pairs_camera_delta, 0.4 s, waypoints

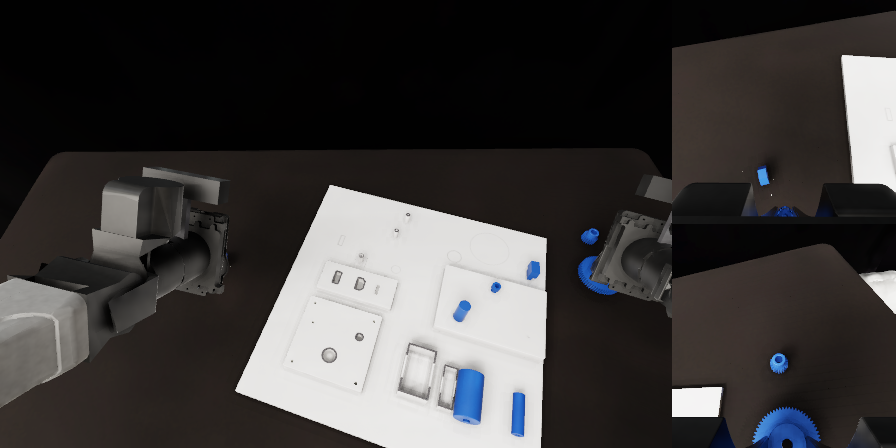R 400 70 586, 28 -18 94, 93 29 -22, 30. L -168 64 570, 18 -16 97, 97 19 -14, 11. Camera 559, -1 -59 -80

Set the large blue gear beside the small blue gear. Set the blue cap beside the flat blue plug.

R: position x=+3 y=+8 z=+10 rotation rx=+0.4 ry=+0.3 rz=+0.2 grip=-30 | L: position x=-59 y=+2 z=-2 rotation rx=+1.8 ry=-4.0 rz=-6.4 grip=-11
